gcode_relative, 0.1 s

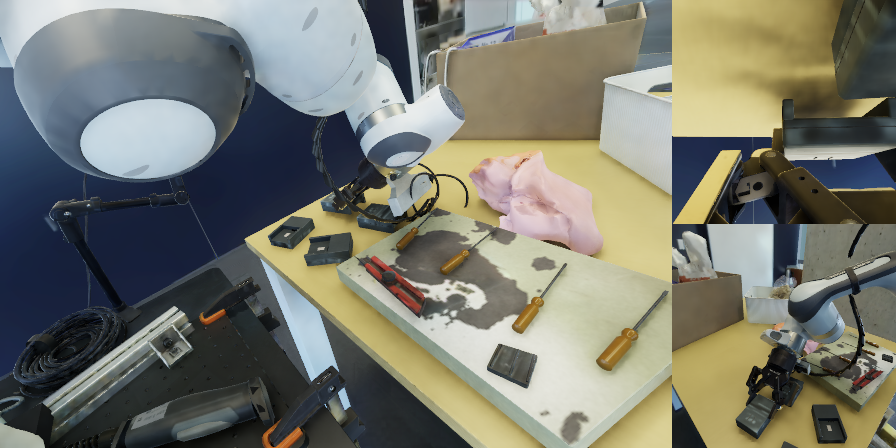R 648 260 32, -25 75 -62, -96 -29 3, 66. Camera 294 -361 377, 39 78 -49, 81 -55 -22

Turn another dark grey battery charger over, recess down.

G91 G1 X0.1 Y-0.1 Z-2.7 A0.2 B-0.1 C-0.1 S26.4
